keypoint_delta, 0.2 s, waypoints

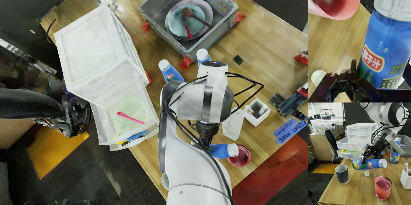R -102 831 66, -19 74 -64, -25 -67 -70, 67. Camera 979, -32 90 30, 94 33 0

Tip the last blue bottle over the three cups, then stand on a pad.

R466470498598465477591539532
